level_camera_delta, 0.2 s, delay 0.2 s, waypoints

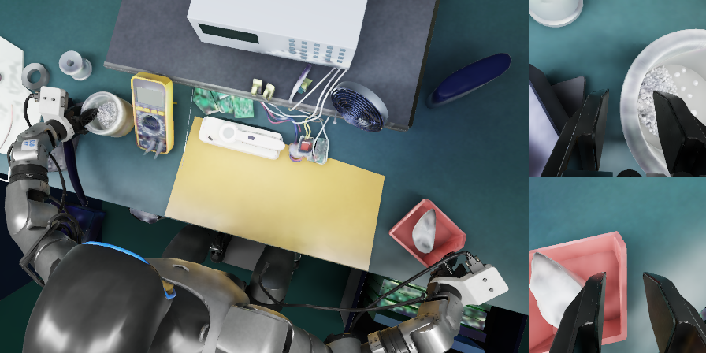R 310 777 -106, 48 74 47, 55 16 -82, 27. L -502 823 234, 20 76 62, 98 -10 -19, 32. Camera 876, -9 99 9, 100 9 0

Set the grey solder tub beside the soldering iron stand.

R500500499499500501501 L494440488501498499502
